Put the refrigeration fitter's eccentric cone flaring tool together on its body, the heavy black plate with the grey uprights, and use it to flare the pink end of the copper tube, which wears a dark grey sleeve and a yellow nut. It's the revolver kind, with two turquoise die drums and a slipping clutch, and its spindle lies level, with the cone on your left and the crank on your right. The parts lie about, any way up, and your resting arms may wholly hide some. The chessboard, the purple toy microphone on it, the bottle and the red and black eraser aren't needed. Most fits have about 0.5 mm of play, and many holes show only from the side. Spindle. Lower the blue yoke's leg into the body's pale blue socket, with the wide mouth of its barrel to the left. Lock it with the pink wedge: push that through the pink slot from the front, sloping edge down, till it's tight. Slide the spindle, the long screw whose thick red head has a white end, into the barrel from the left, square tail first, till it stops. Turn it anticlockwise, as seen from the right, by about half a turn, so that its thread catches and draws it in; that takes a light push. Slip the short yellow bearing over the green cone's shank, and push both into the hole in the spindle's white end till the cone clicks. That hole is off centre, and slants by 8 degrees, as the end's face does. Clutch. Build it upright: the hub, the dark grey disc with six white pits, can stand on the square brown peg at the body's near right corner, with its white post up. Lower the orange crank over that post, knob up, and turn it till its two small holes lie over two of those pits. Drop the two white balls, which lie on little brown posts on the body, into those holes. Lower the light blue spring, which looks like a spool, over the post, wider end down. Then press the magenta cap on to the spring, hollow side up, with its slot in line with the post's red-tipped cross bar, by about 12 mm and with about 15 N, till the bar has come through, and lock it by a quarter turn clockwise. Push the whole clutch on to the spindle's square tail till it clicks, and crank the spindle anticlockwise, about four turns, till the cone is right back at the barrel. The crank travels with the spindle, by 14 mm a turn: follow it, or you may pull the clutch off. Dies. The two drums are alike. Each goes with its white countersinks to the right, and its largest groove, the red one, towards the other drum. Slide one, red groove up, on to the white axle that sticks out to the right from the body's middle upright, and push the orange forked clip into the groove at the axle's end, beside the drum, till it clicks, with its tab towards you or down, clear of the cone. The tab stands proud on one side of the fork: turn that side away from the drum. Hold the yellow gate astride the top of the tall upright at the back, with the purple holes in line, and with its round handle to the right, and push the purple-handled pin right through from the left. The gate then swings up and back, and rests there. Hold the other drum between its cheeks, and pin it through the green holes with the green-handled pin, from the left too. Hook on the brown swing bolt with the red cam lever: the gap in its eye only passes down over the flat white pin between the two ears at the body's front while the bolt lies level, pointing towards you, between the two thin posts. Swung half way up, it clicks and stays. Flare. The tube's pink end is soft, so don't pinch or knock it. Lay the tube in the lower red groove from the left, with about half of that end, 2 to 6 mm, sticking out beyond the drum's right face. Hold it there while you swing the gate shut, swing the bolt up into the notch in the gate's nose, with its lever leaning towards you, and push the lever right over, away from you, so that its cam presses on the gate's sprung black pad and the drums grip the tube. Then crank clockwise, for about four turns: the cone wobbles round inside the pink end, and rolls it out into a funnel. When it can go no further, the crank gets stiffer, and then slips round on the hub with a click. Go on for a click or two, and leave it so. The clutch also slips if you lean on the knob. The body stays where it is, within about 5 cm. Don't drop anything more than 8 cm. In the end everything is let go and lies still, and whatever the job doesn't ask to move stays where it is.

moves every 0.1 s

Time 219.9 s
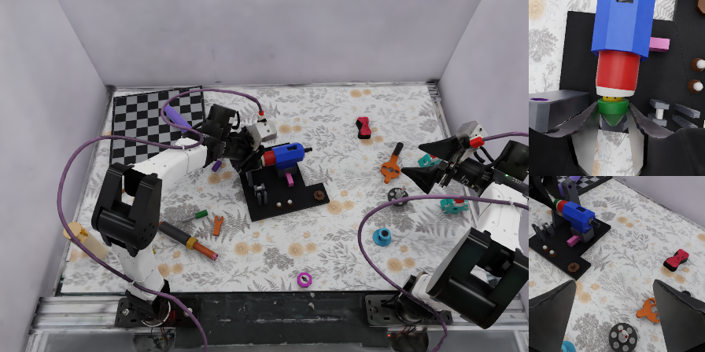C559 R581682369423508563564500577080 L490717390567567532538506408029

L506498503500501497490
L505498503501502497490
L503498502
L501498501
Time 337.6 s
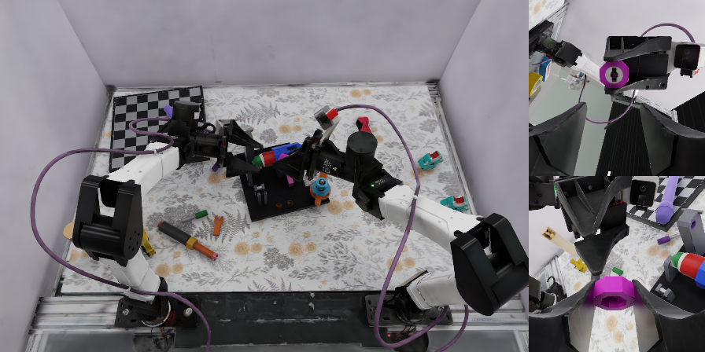C559 R502680367411509545543553573035 L492680368598518497517415550058

hold
hold
R502502501499501498490 L497501501503500501500
R505503503498501496490 L494502501506499502500
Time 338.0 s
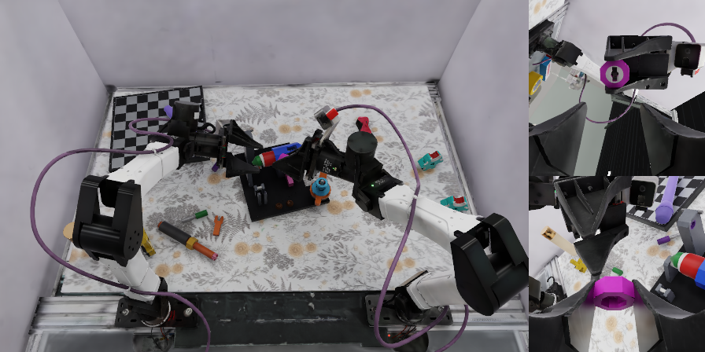C559 R502680367411509545543553573035 L492680368598518497517415550058

R509508503494502491490 L484502501513498505500
R513512504490503486490 L477503501520498507500
R517519503486504482490 L468504500528497510508
R521524502483505478490 L463507500533496513508
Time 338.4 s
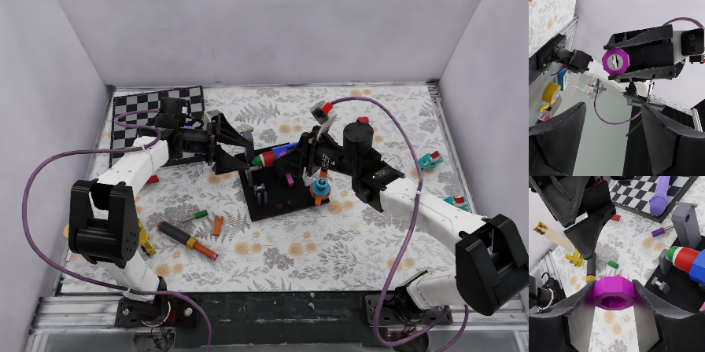C559 R502680368412518545547552571035 L486678369598520502518409536060

R526530502481506475490 L461512498535495515509
R530534502479507473490 L460514498537495517500
R533541501476507470490 L460515499537496517506
R535546499474507468490 L459516500538496518500
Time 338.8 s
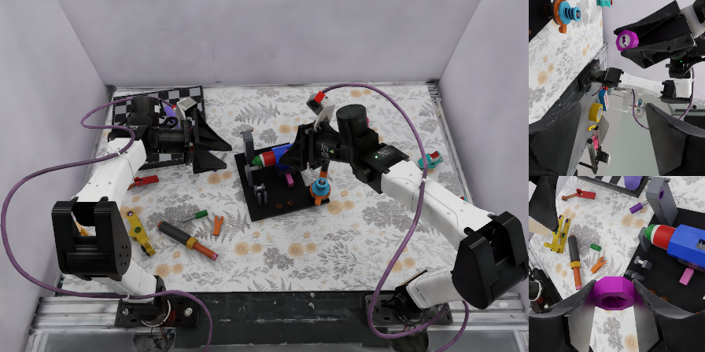C559 R507683371423544545563549560035 L472677368594528518529404498071

R538547496472507466490 L458517501537496518506
R540546494472507465490 L458519500537496518500
R543545492471508464490 L459521499535496518506
R546544490470508463490 L459523499534496518500
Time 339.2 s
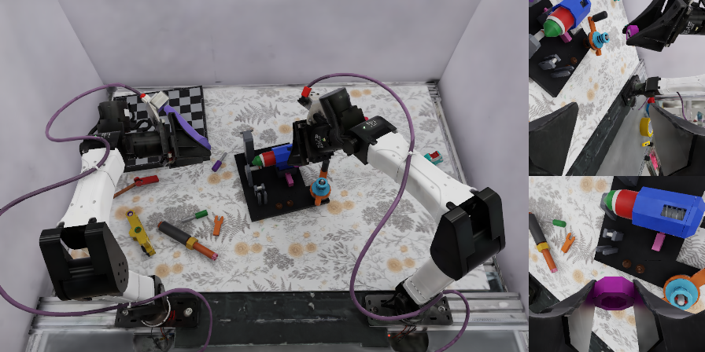C559 R512691374440570539578541548035 L460676368590529533540415467076

R548542487470509463490 L459522500534496517500
R549540485469509462490 L458522501534497517500
R550536483470509463490 L458520502535497517500
R550532482470509463490 L459517503536498516500
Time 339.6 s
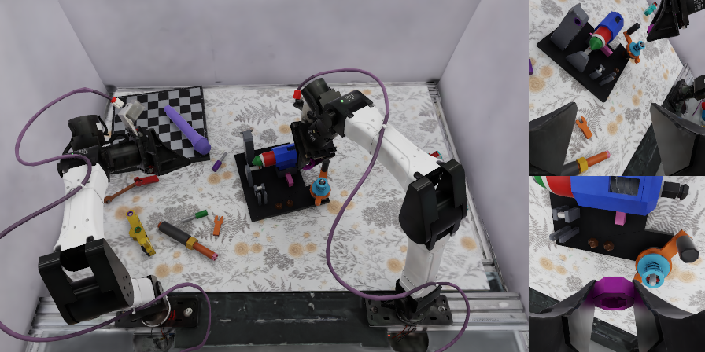C559 R519701377467591524591523535036 L447678368582529549555438444079

R546530480473507468490 L461514502537500515500
R543527479477507472490 L462511501538500514500
R535526478482506480490 L464510501538501514500
R528523480487505487490 L466510500537501513500
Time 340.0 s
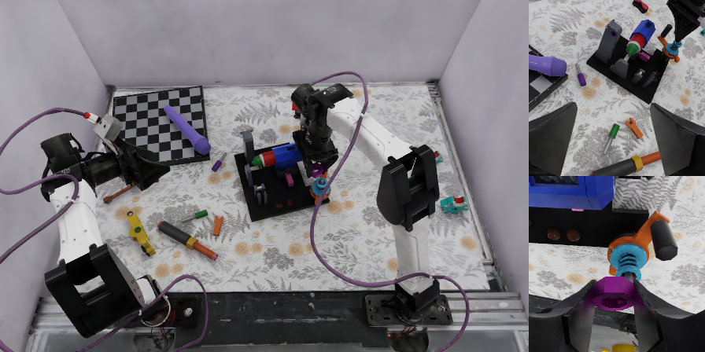C559 R527711376493599507596505529036 L432680368575519563566474430079

R521515483491504492490 L474508501531502511500
R518511484492504494490 L481508501525503508500
R516507486493504495490 L491507501516504505500
R515505488493504495490 L498508500508503502500
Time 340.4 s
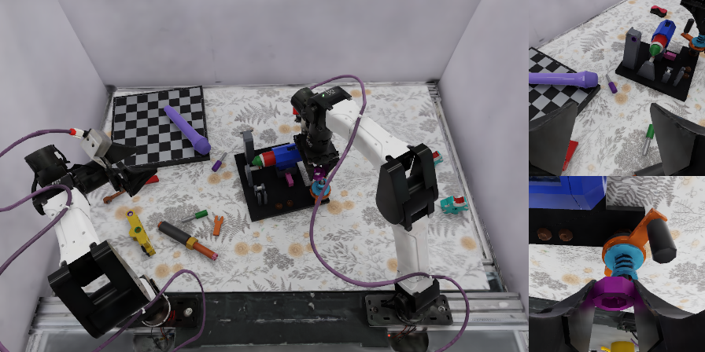C559 R528713375495600506596503529036 L425679369574510567567500426079

R515505487493504496490 L501511500502503499500
R515505487493504496490 L502512500499502497500
R514505487494504496490 L501513500497501497500
R510502490495503497490 L501514500496501496500
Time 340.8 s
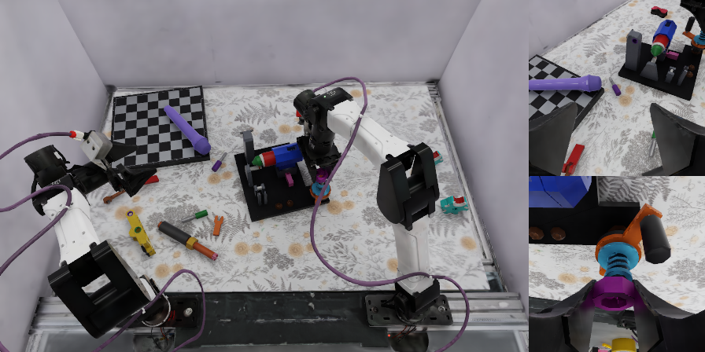C559 R531715374497600503597502526036 L425679369575509566566504425079

R505499492497502498490 L501514500496501496500
R502497495 L501512499496500496500
R501497498 L501507499497500498500
R500497499
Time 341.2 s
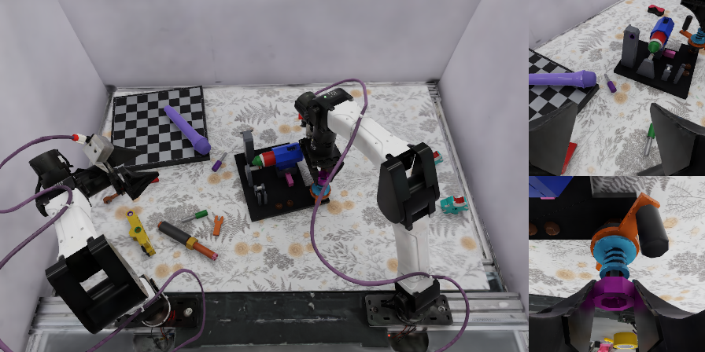C559 R532715372499600500597501525036 L425683368575509565566499425079

R500497500 L500497500
R499497501 L500497500
R499498501 L500497500
R499498501 L500497501
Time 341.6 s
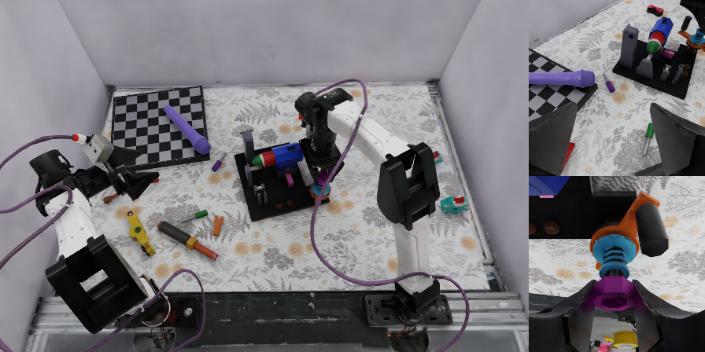C559 R532715372499600500597501525036 L425683368575509565566498425079

R499498501 L499496501
R499498501 L499496502
R499498501 L499496502
R499498501 L499498501
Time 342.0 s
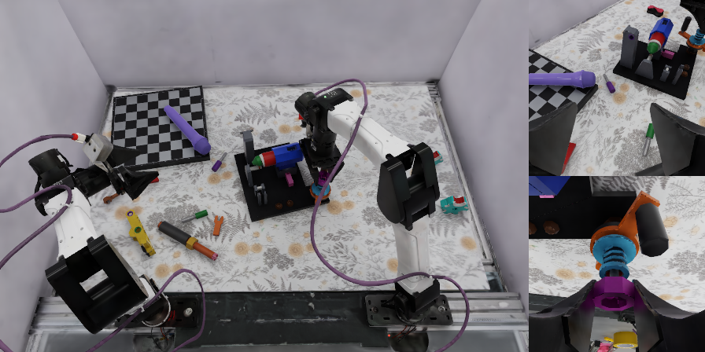C559 R532715372499600500597501525036 L425682368575509565566498425079

R499498501
R499498501
R499498501
R499498501
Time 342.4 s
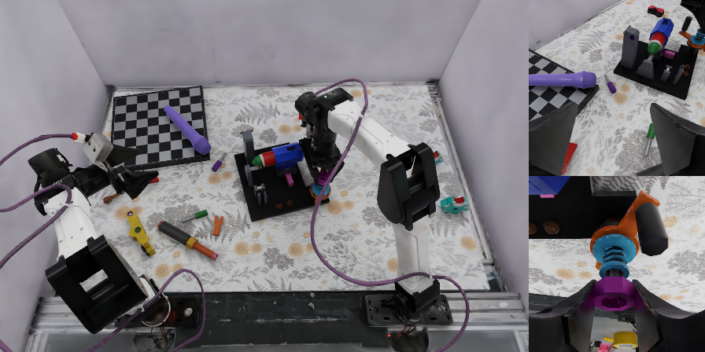C559 R532715372499600500597501525036 L425682368575509565566499425079

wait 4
R499503501
R499506500
R499506500
R500506499
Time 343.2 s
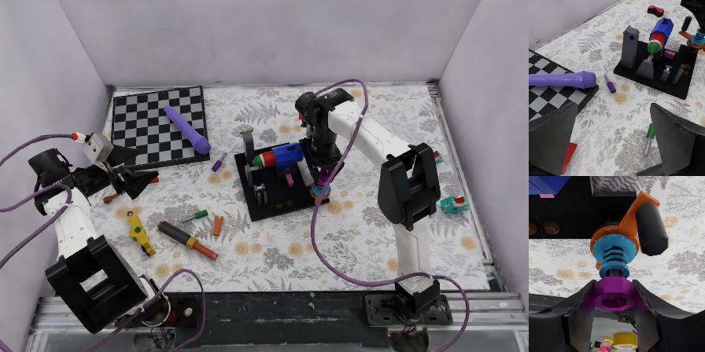C559 R532715372499600500597501525036 L425682368575509565566499425079

R500504499
R500504499
R500504498
R500504498
R501503498
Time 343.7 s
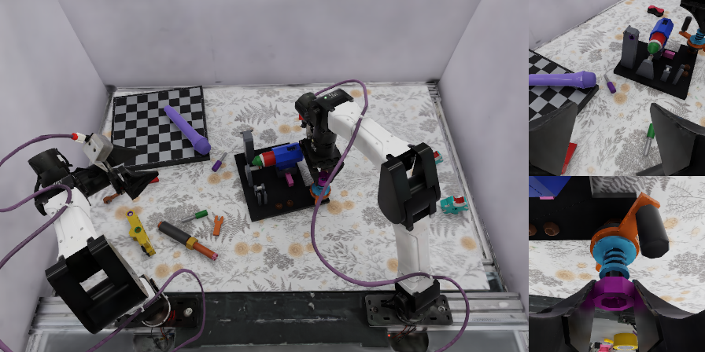C559 R532715372499600500597501525036 L425682368575509565566499425079

R501502499
hold
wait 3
R499501500501499500490
R499502501
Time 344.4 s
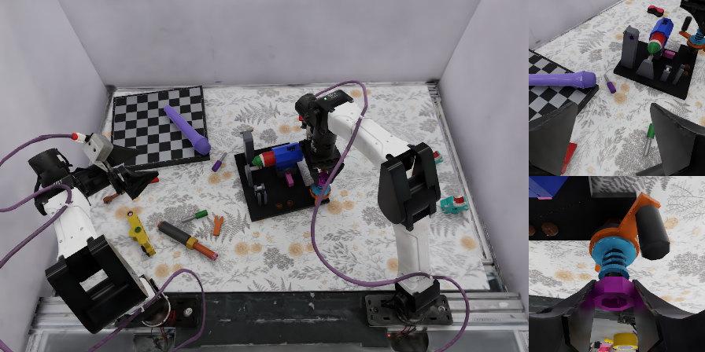C559 R532716372499600500597501525036 L425682368575509565566499425079

R499503502
R499503503
R500506502
R500509501
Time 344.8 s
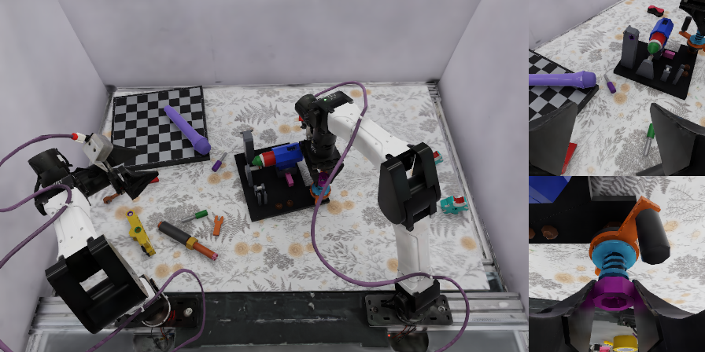C559 R532717372499600501597501525036 L425682368575509565566499425079

R500508500
R500505501
R500502501
R500502501
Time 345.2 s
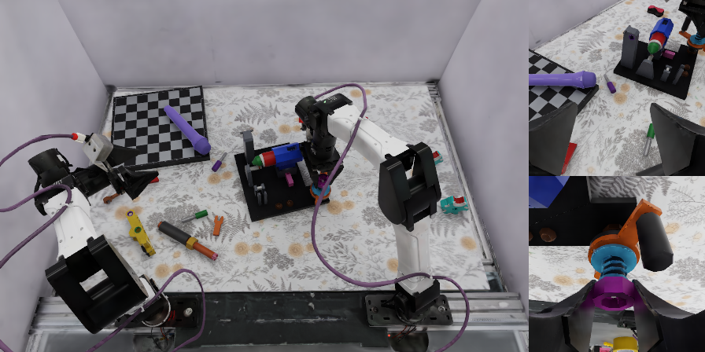C559 R532718372499600501597501525036 L425682368575509565566499425079

R500502501
R500502501
R500502501
R500502501
R500502501
hold
R500502500
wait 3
R499504501
R499506501500499499490
R500513500
R501519500498499498490
R502525500498499497490
R502528499497499496490
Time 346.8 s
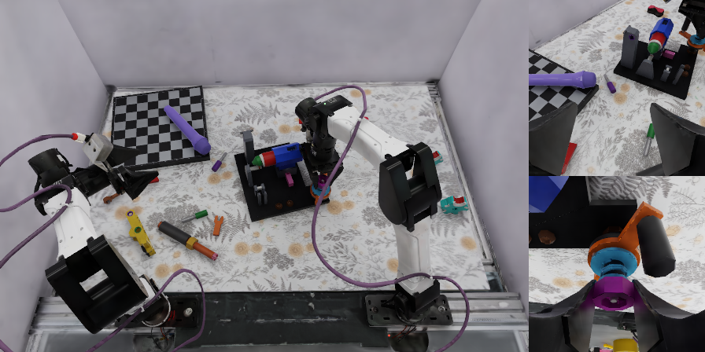C559 R532720372499600501597501525036 L425682368575509565566499425079

R503531499496499496490
R504531498495499495490
R505531499495504495490
R507531499495508494490
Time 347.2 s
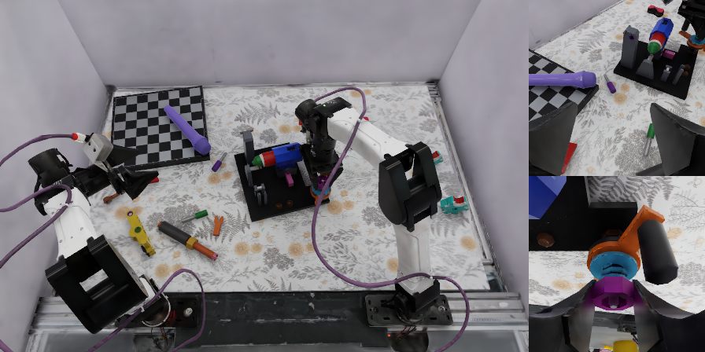C559 R532721372499600502597501524036 L425682368575509565566499425079

R508529499496526494490
R509526499496543494490
R507518498497561497490
R506509498497572499490
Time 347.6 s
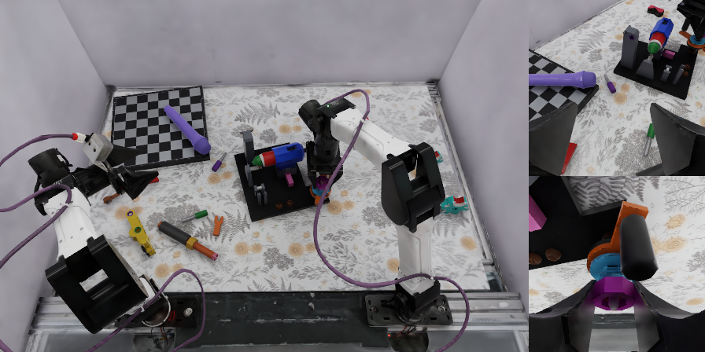C559 R532721372500600503600501491036 L425682368575509565566499425079

R505508497497579500490
R505506497496583500490
R504505497496581500490
R503503498496577501490
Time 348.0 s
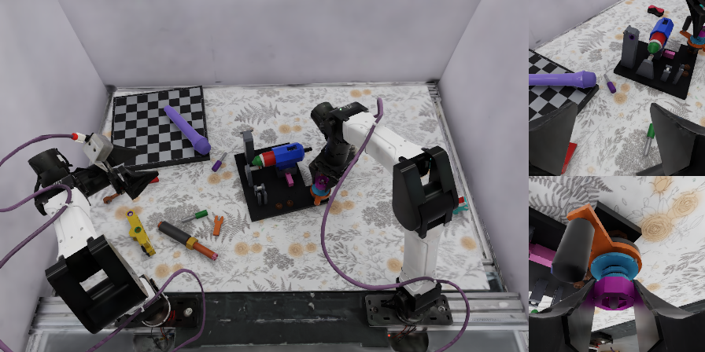C559 R533721372500600504570503428036 L425682368575509565566499425079

R501501498497563501490
R500499499497551501490
R500499499497534500490
R499499499497521500490
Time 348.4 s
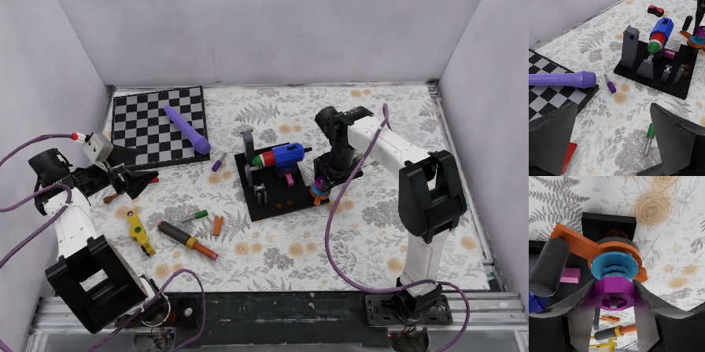C559 R533721372500600502533502406036 L425682368575509565566499425079

R500500498498513500490
R500500498498508500490
R501500499498506500490
R501500499498505500490
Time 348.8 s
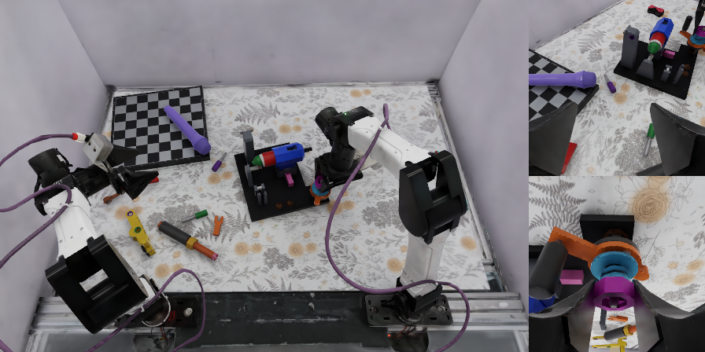C559 R533721372501600502527501404036 L425682368575509565566499425079

R500500499498504500490
hold
hold
hold
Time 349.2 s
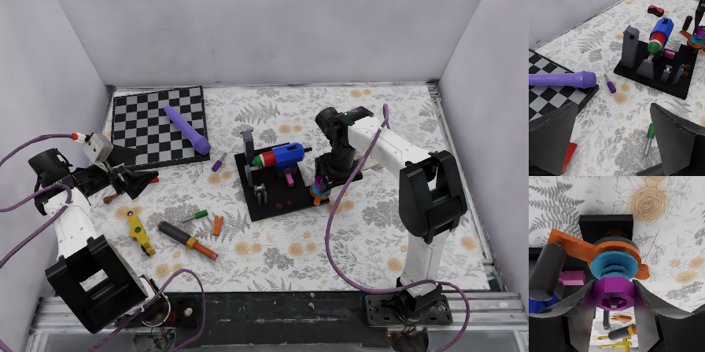C559 R533721372501600501523501403036 L425682368575509565566499425079

hold
R499500500500499500514
R500500500500499500514
R500500500500499500512
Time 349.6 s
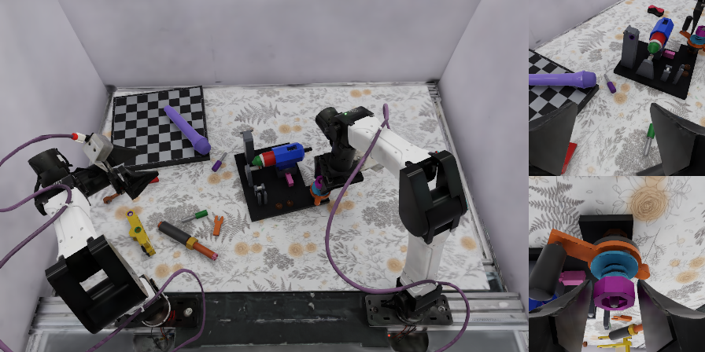C559 R533721372501600501523501403047 L425682368575509565566499425079

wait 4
R499495501501497500500
R499490501501494500500
R499480501501493500500
R500471500501493499500
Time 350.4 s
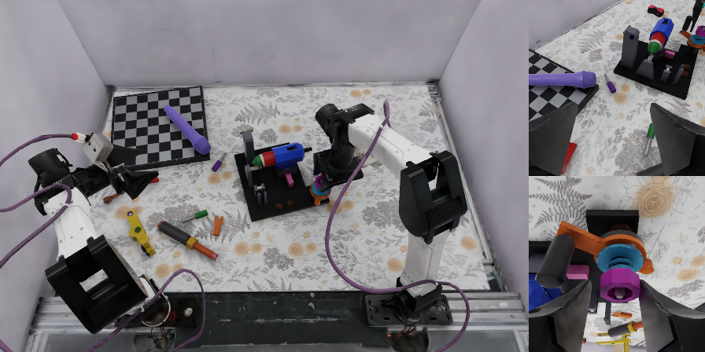C559 R533719373500600503525503403048 L425682368575509565566499425079

R502470496500495499500
R503472494499497498500
R504482493498498498500
R504488493498498498500
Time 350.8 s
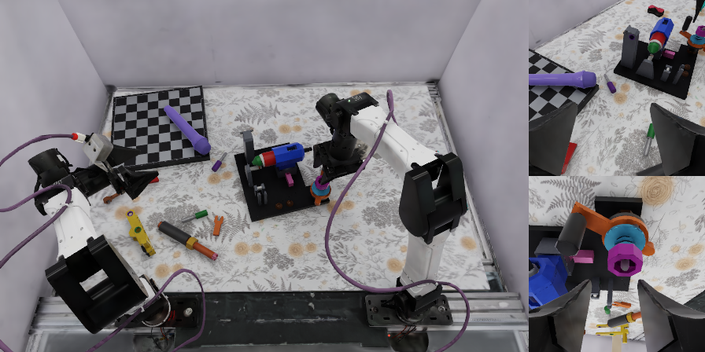C559 R532711374499600504527504404048 L425682368575509565566499425079

R505495493498498498500
R504497493
R503497495
R503497496
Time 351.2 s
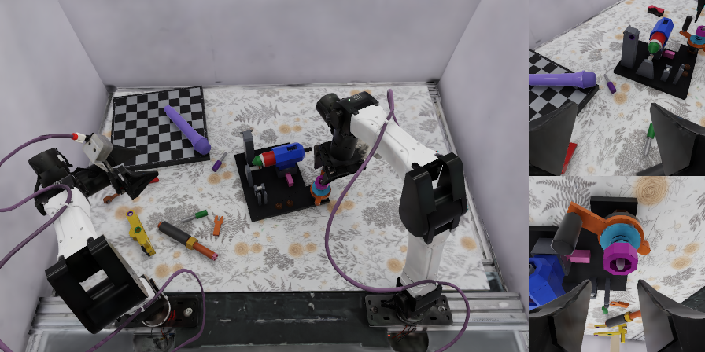C559 R532710373500600503528502404048 L425682368575509565566499425079

R503497497
R502497498
R501497500
R501497501
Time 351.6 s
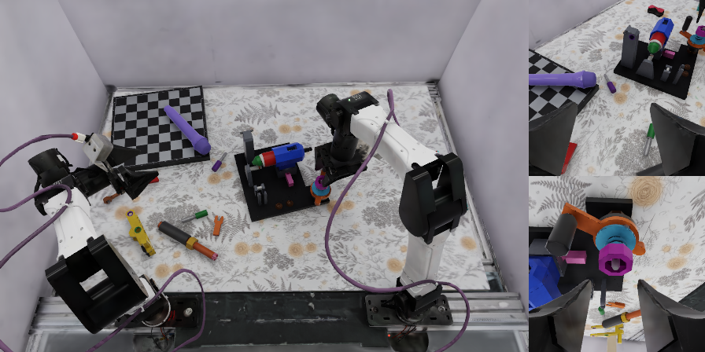C559 R533710372501600501529501404048 L425682368575509565566499425079

R501497501
R500497501
R500497501
R500497501
R500497501
R499498500
R499498500
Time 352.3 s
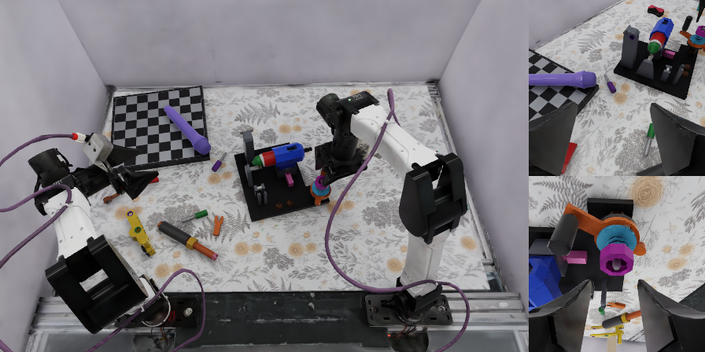C559 R533710372501600502529501404048 L425682368575509565566499425079

hold
hold
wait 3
R500497500503496499500
R500494499506492497500
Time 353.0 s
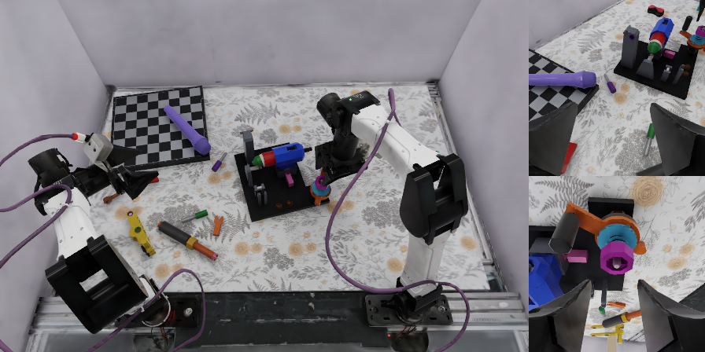C559 R533709372501600503530502405048 L425682368575509565566499425079

R501490499512484493510
R500489497517477490510
R499494497520471488514
R501500497521469486508
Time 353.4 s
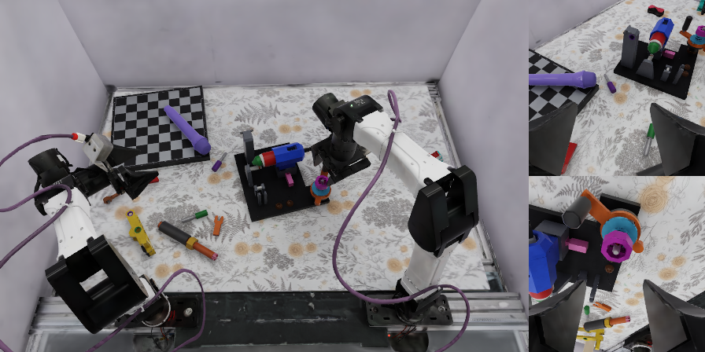C559 R533704371505598517545513412059 L425682368575509565566499425079

R503506500522468484512
R502509504524468484508
R501511506525468484512
R499512509526468484507
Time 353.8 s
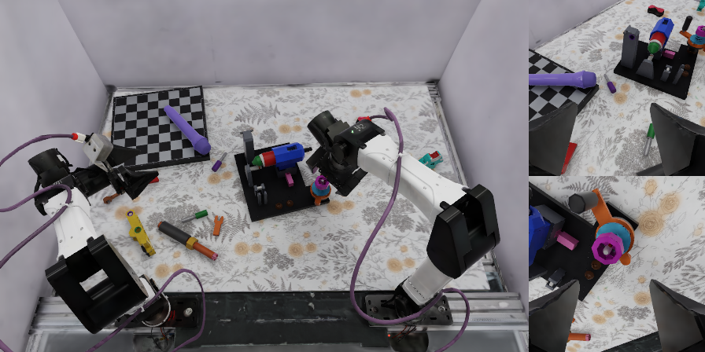C559 R534704367509592538572520433073 L425682368575509565566499425079

R498514511527467485511
R496517512527467485507
R495519512528467486506
R493519514528468486500
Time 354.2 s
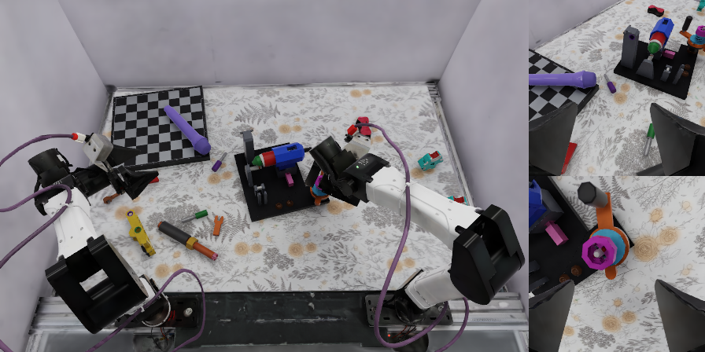C559 R536711365504579561593519468083 L425682368575509565566499425079

R491519514528469488500
R489519515528470489500
R488518514527472490500
R488517513526473491500
